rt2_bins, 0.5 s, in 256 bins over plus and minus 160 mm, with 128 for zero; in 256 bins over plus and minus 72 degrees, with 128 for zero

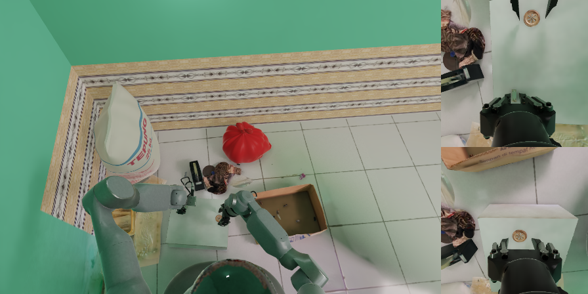R 412 38 132, 1 33 -94, -100 3 0, 55. L 461 212 127, 14 -1 -99, -99 4 -14, 19. Camera 69 21 1528, 47 1 -88, 4 -100 0

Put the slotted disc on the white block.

0 127 100 172 140 128 128 70 116 132 152 128 129 128 123
